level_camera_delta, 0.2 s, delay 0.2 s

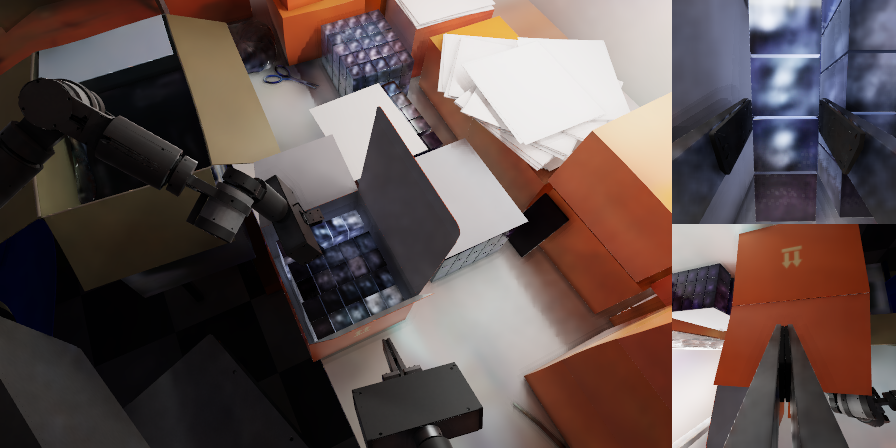R 85 709 142, -20 57 80, -97 0 -25, 0. L -53 829 400, 30 94 14, 41 0 -91, 52. Camera 958, 0 89 46, 100 0 0

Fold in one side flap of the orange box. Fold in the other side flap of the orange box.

R498499500501499500500 L500485500500500500507
